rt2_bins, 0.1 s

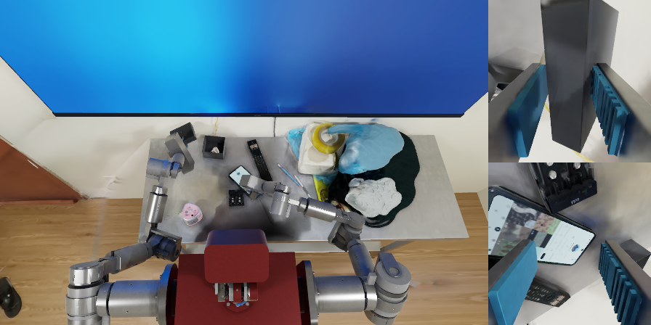R 444 -45 108, 38 37 -85, 19 86 47, 44. L 615 227 175, 74 7 -67, 59 42 70, 29. Camera -36 -6 1311, 44 -2 -90, -2 -100 1

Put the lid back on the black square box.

0 128 128 128 128 128 128 101 127 125 128 129 127 126 171
